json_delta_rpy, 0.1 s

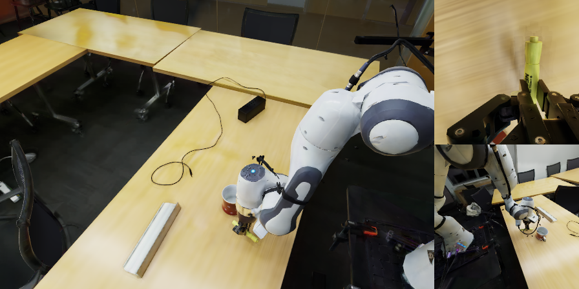R 540 -70 39, 0 0 -100, 45 89 1, 15. Camera 488 425 976, 21 -68 -70, -96 -28 -2

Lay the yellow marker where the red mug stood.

{"arm": {"position": {"x": -8.1, "y": -10.0, "z": -0.3}, "rotation": {"roll": -0.1, "pitch": -0.1, "yaw": -0.2}, "grip": 0.01}}
